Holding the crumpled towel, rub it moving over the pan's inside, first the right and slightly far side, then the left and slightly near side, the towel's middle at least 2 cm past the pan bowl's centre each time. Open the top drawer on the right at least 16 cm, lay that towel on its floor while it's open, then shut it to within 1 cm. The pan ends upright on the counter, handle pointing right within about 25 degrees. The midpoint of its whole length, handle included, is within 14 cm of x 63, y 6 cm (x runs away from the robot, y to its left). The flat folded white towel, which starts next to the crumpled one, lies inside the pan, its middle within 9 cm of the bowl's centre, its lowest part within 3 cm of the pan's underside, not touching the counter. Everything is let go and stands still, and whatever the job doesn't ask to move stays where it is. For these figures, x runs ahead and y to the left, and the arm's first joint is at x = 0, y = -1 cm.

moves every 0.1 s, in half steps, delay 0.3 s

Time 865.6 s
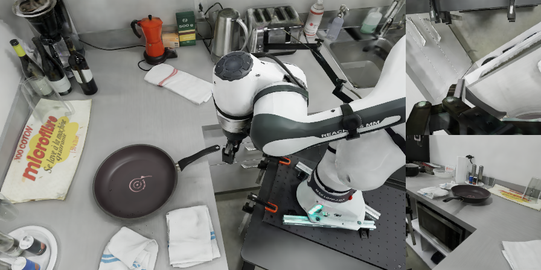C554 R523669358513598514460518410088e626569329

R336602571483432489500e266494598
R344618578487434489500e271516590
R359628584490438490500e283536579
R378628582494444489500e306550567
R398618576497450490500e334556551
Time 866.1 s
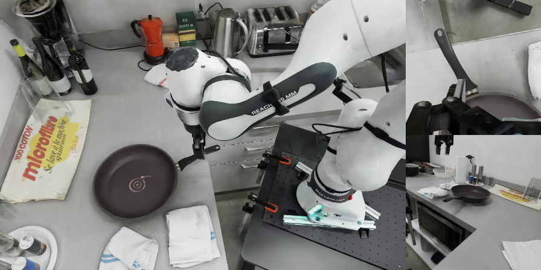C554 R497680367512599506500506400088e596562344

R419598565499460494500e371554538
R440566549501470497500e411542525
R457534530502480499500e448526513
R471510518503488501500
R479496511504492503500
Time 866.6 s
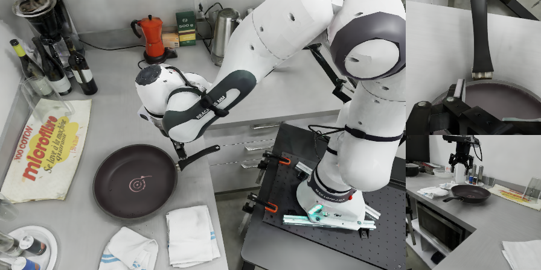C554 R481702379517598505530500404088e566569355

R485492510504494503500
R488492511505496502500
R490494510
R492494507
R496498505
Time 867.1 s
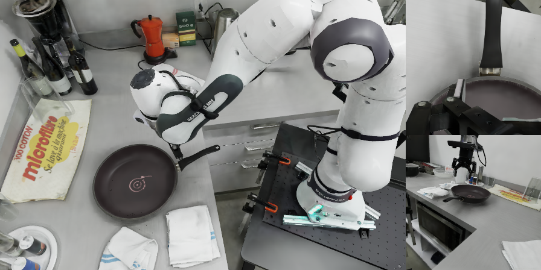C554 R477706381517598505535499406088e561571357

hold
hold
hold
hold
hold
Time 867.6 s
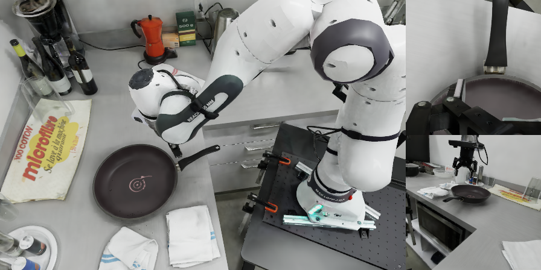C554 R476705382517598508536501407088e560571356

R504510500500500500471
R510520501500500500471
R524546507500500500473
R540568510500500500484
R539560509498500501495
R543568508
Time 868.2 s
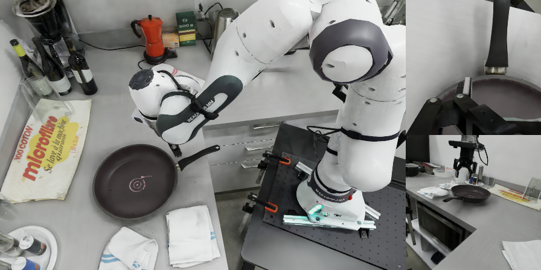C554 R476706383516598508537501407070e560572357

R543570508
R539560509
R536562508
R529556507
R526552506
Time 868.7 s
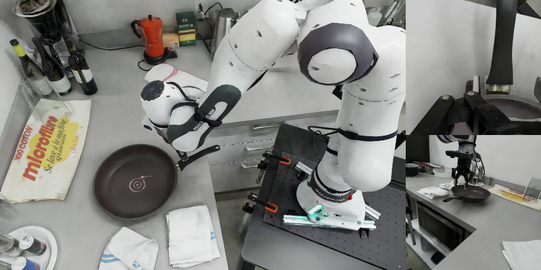C554 R482718384516598508536501407060e556574358

R523542504
R518536504
R515528503
R513524502
R513522502
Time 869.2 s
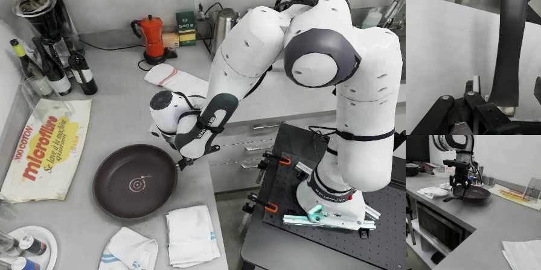C554 R486728386516598508537501407060e552577360

R513520502
R513518502
R513518502
R513514502
R512510500
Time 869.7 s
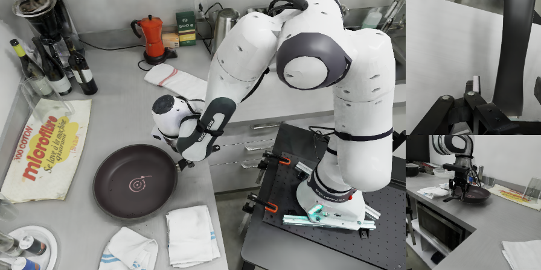C554 R486732386516598508537501407060e549579361

R510506501500502500460
R510502501500502500460
R510500501500502500460
R507500501500502500460
R507500501500502500464
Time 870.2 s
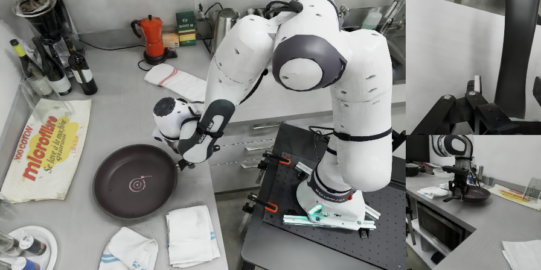C554 R487734386517598508538501407052e548581361

R507500501500502500469
R507500501500502500468
R507500501500502500468
R507500501
R507500501
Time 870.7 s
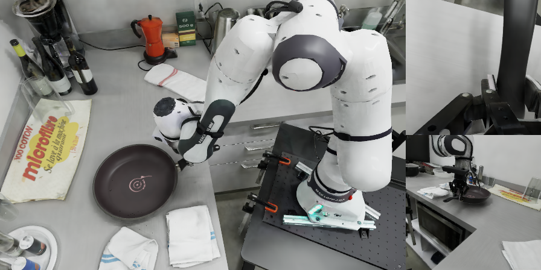C554 R487735386517598508537501407031e548581361

R507500501
R505500502
R504500500
hold
hold
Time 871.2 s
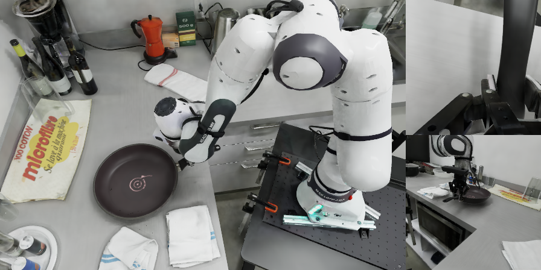C554 R488735386516598508536501407031e548580362

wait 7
R500498504
R497494511
R492488527
R486480542499496498490
R475476563499490498490
R463472579500486500490
R447474590500478500490
R434478593500472500490
R424484594500466500490
R417488591501462502490
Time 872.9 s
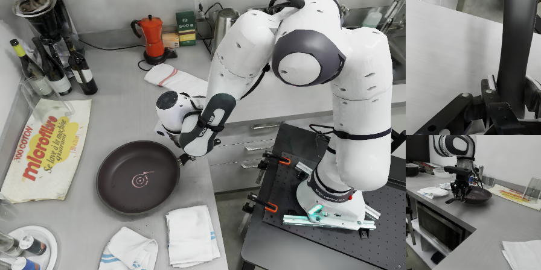C554 R488733393516598508541500409031e549581364

R410490585501460502490
R405490581501458502490
R400490575500456500490
R397490570500456500490
R393490567500454500490
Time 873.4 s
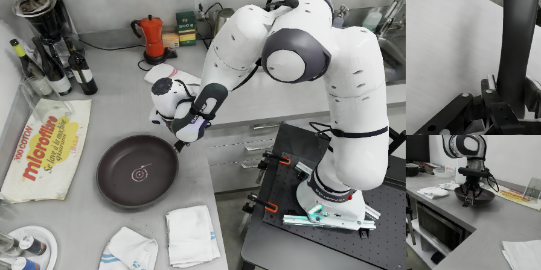C554 R481732409514598511558501419031e547584370

R395492562499456498490
R414492547499466498490
R419494539499468498490
R423494535500470500490
R426494531500470500490
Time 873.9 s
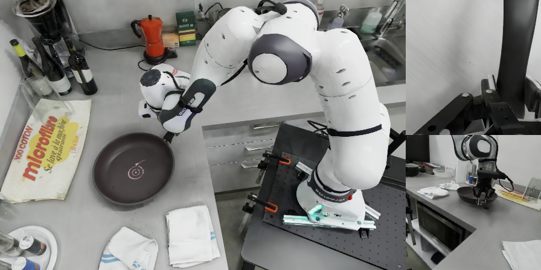C554 R469732420511598514576501435031e542591375

R437492523500476500490
R443494520497476499490
R447494515497476499490
R449494514497474499490
R450494513500476500490
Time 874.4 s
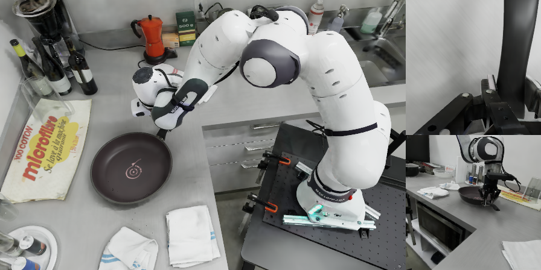C554 R461733425509598516584501446031e539596378

R457492510500480500490
R459496509500478500490
R461500508498476501490
R464500506498480501490
R468502504498482501490
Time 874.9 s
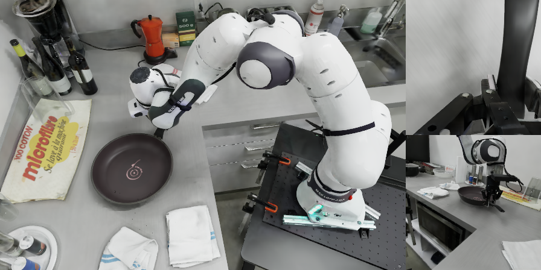C554 R458735427508598517589501455031e538599379

R470504503498484501490
R470504500498486501490
R472504499498488501490
R474504498498490501529
R474504498498492501529
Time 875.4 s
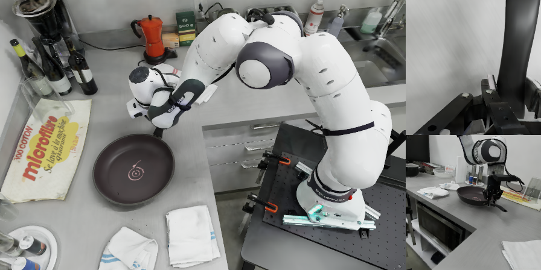C554 R456735428507598517592500461031e538600380

R476504497498494501529
R481502499498498501522
R490500503500500500511
R497498504
R502496504
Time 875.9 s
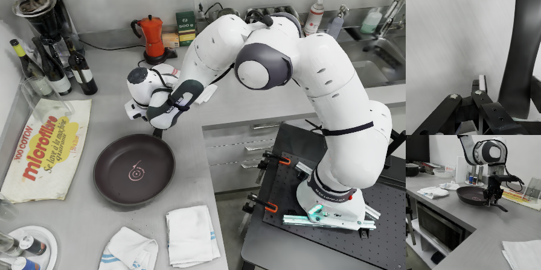C554 R454735428506598517594501466053e537601380

R503496501
R504498498
R504498498
R503498496
hold
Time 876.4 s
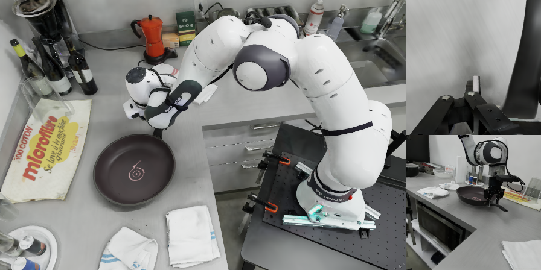C554 R453735429506598517594501466059e537602381

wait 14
R502484499
R501470497
R499434489500496496500
R498402483499492494500
R509388479499486489472
R521386480497480486472
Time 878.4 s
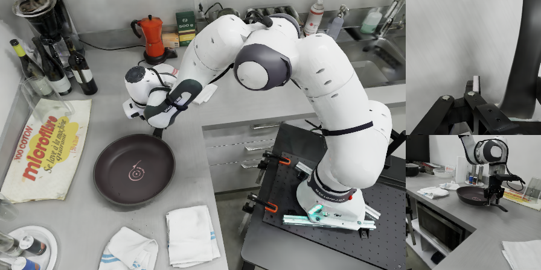C554 R453733428506598517594500466059e538600380

R551416488496474480474
R573444497496468475485
R590476503495464473500
R599492510496462472500
R581500515497468479500
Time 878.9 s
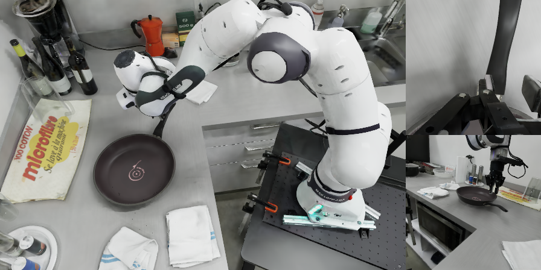C554 R456715426514597519596492473033e543591376

R583500519499466478500
R586496519500464475500
R573494517500468479500
R577492520499466478500
R582492521500464475500
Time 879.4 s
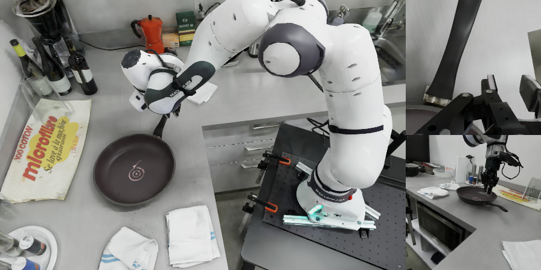C554 R472713426526595519597475491031e547586375

R571492521500468479500
R575496521499466478500
R582498521498464476500
R568498520498468480500
R572504520499466478500
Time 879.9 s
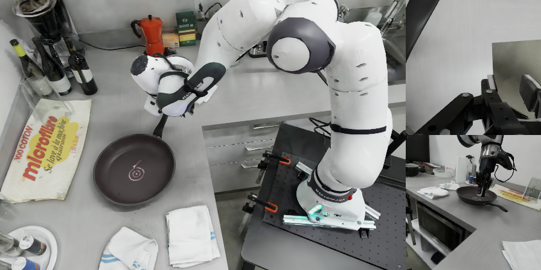C554 R486713427536590524592461508031e551583374

R576506522498462476500
R561506519498468480500
R565514519499466478500
R568518520498464476500
R553516519498468480500
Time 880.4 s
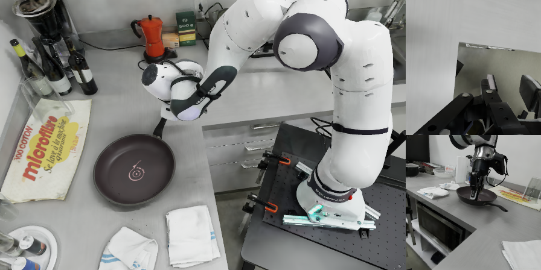C554 R501714429545584530582448524031e553580373

R558522519497466479500
R561526519497464477500
R546522518497468481500
R552530517497466479500
R555536518497462477500
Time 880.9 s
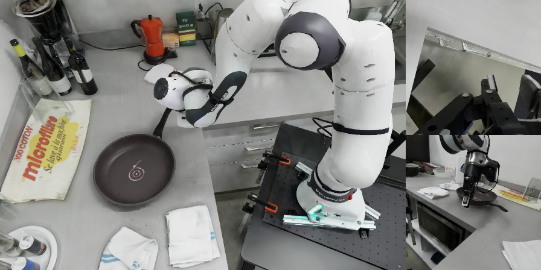C554 R514718431551577537569437536031e554580373

R540532515497466481500
R544540515496466480500
R548546517495462478500
R534542516493468483500
R543550516491466480500
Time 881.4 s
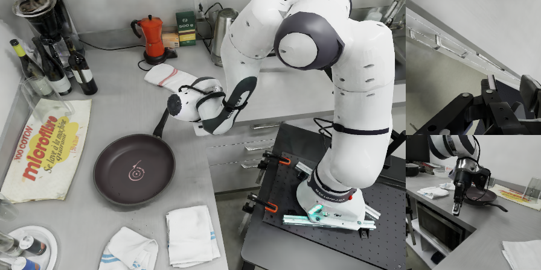C554 R528721433556569546551428546031e554580373

R547552515492462477500
R535546515492466481500
R541552512492466481500
R539552513492466481500
R534548513492468481500
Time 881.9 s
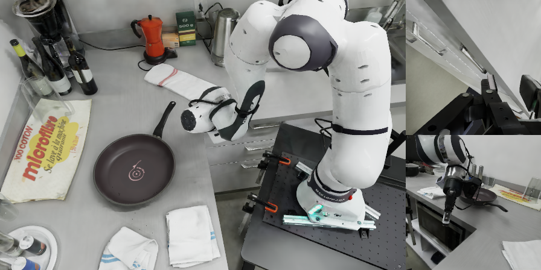C554 R540726435557561556531422554031e553581374

R531548511493472483500
R523544508493476488500
R515542508494478489500
R511538508495480491500
R507534508494484494500
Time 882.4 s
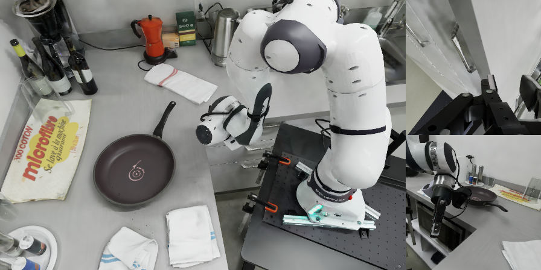C554 R550731436555554563511420558031e550584376

R503532505495486496500
R501530506495486496500
R501530506495486496500
R503530505495486496500
R500528504496488497500
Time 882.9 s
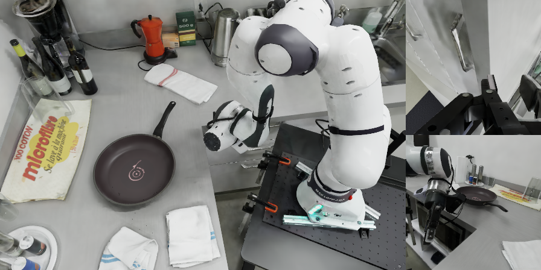C554 R555734437554551567502420560031e548587377

R494526506496490497500
R489524506496492500500
R487522505496492500500
R485520506496492502500
R485520506496494502500
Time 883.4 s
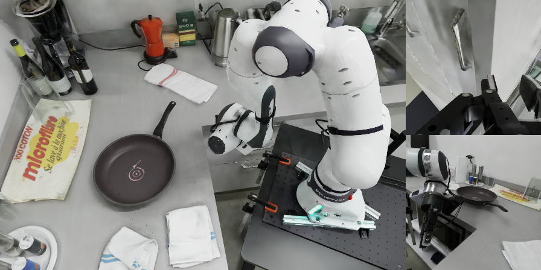C554 R557735437553550569497420560031e547588377

R488520502496496502500
R490518503
R491512505
R493508504
R495502503
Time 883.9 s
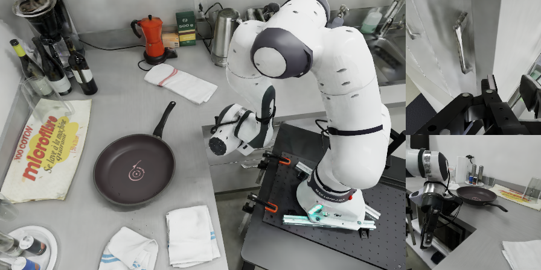C554 R557737437551550570495421561031e546588377

R498500501
hold
hold
hold
hold
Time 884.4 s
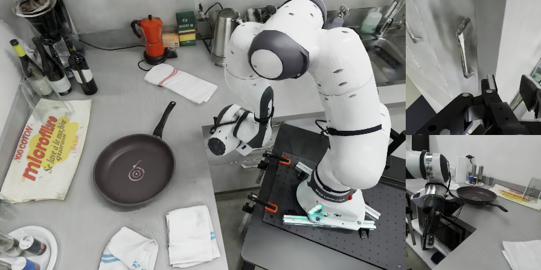C554 R555738438550551570495421561031e545590378

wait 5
R502506499
R503516501
R501540502
R502564504503500501500
R499586510
R498602513504500500500
R497606515504500500500
R496606518505500502500
R499592523
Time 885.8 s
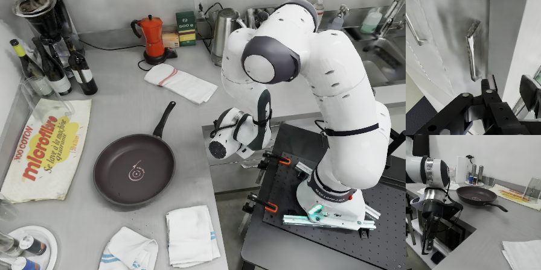C554 R556745438550551570497420561031e541595379

R503578526504496503500
R508558532502496504500
R515544535502496504500
R517532536502496504500
R520528532503494505500
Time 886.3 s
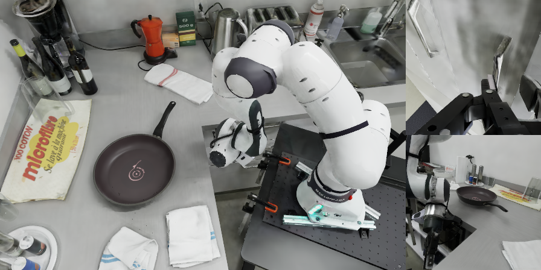C554 R558759440550549571497419558031e534610383

R522526529501494506500
R525524525501492506500
R527522524501492506500
R528520521503492505500
R527518517503490505500
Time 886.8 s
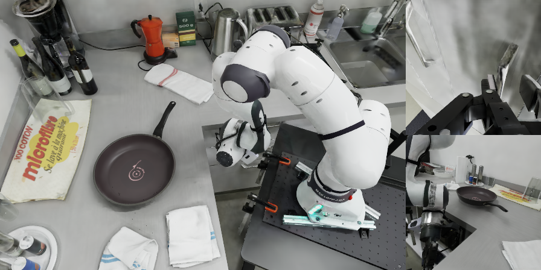C554 R561764446546549574497418556031e533615386

R526518513503490505500
R519514506503492505500
R516512505503494505500
R513510507505492504500
R510506506505492504500
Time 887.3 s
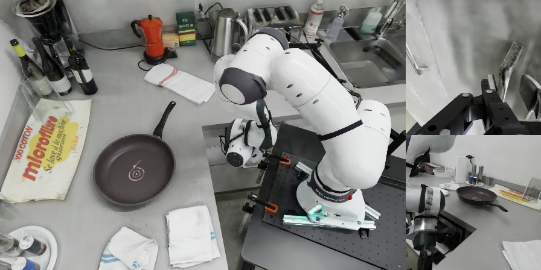C554 R566766450540548578496416554031e532618387

R509506509506492503500
R510504510506492503500
R507502512507494501500
R503500514507494501500
R500498512506496499500
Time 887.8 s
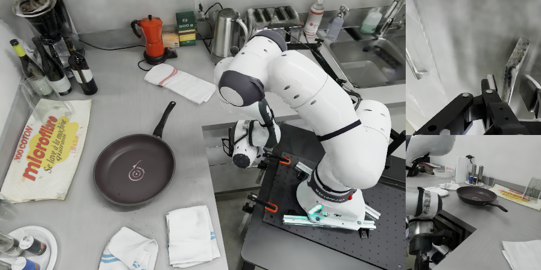C554 R568768452536549580497415553031e532620388

R497500511504496500500
R496500509504496500500
R496500509504496500500
R496500509504496500500
R496498509504496500500
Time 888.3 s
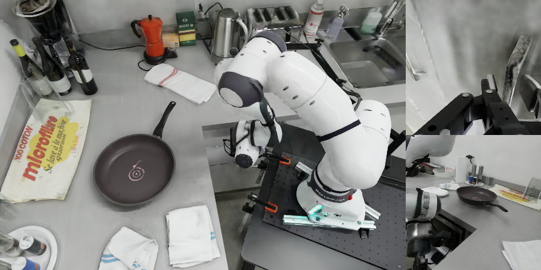C554 R569768452535548580497415552031e532621388

R496498509504496500500
R496498509
R496498509
R495498507
R497498506
R497498506
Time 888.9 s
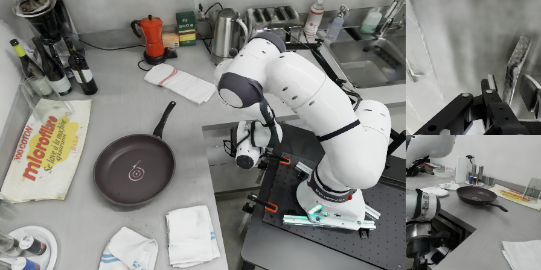C554 R569768453534547581496414551031e532622388

R497498506
R497498506
R497498506
R497498506
R497498506
R497498506
R497498506500500500468
R497498506500500500468
R496498505500500500471
R500502500500502500482
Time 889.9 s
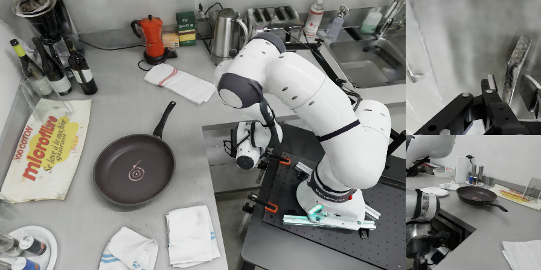C554 R569768453533547582496414551030e532622388

R502502499498502501485
R502502499498502501485
R502502499498502501485
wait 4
R503502496497502499490
R502502495495504498490
R504502486490508494490
R506502481486512492490
R508500473481516485490
R510500465475520484490
R510500456472526479490
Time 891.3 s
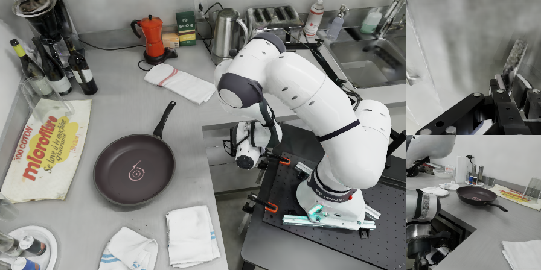C554 R569768454533546582496414550014e532622388

R512502450473530476490
R513502440478534471490
R514502433482536471490
R514502422487534473490
R516504412493530474490
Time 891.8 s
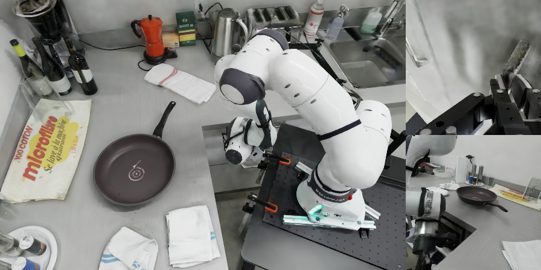C554 R569767452548548574494418557014e533620389

R517504402496522480490
R519506396498516483490
R519506392496510489490
R520506394495506491490
R519506401494504494490
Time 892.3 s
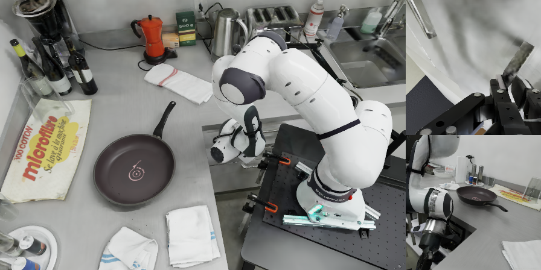C554 R570767445565543562495420560014e533621389

R517506406495504496490
R517506414495504496490
R515506419495504496490
R514506426495504496490
R514506429496504497490
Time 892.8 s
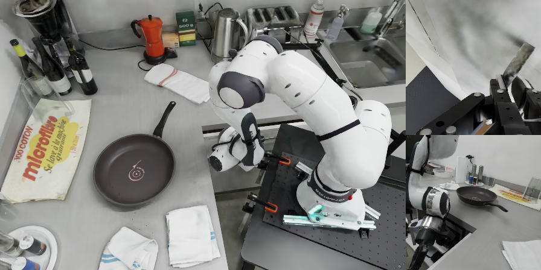C554 R572767435568540561494420560014e531622387

R513506436
R513506436
R514506433
R513506436
R512506439
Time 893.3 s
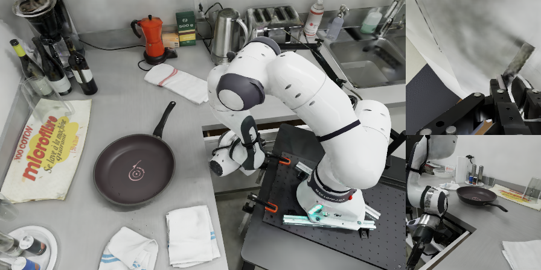C554 R572767431568540561494420560014e530622385

R512506443
R512506446
R511506453
R510506460
R508506468
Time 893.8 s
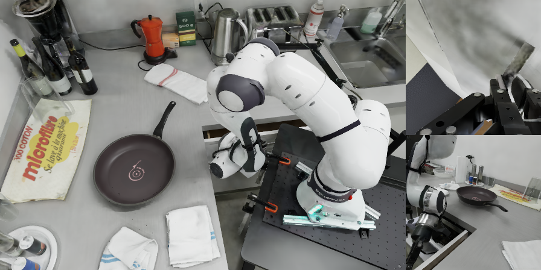C554 R573767428568540561494420559014e529622384

R506506478
R506506485
R505506488
R505506488
R505506488
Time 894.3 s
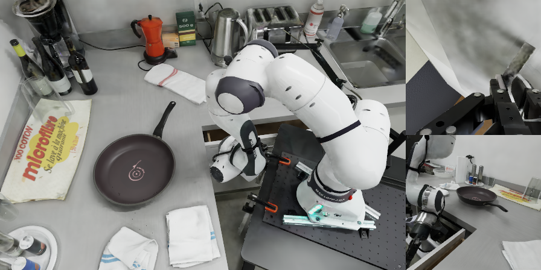C554 R573767424569540561494420560014e528622383

R505506488
R505506488
R505506488
R505506488
R505506488
R505506488
R505506488
R505506488497500499514
R504504491497500499514
R501502493497500499514
R500498496500500500514
R491486500
R485476501
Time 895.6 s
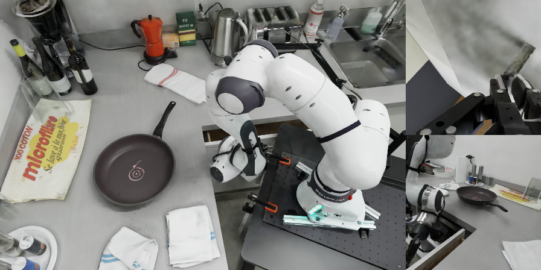C554 R573767424569540560493420560019e528622382

R471458497500498504500
R459442495496496509500
R447418504487492518500
R442400515479488528500
R438396533474488537471
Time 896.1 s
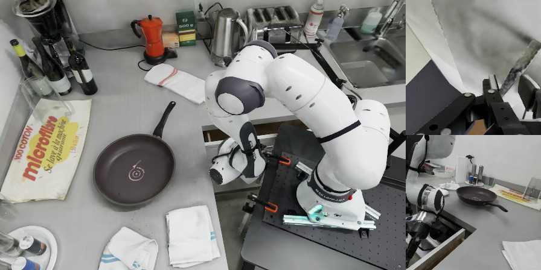C554 R572767421569541560494421561028e529620382

R441396546475490541471
R446410564478498544474
R446428573482502546485
R445446580487508548495
R443460583492510548500
